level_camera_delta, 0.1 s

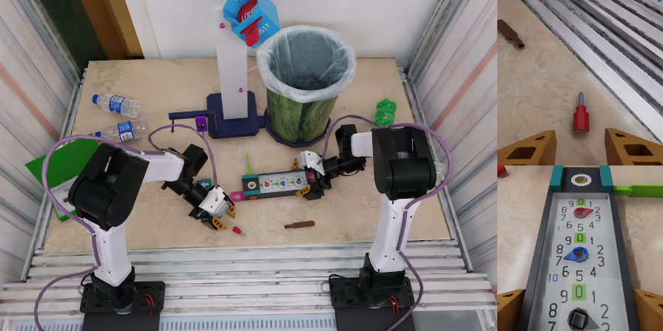R 134 943 480, -84 54 -9, -11 0 99, 68. L -61 925 354, 71 55 -43, -54 4 -84, 29. Camera 967, 0 87 49, 100 1 0

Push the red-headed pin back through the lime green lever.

R498503498500500502459 L503503499500500499501
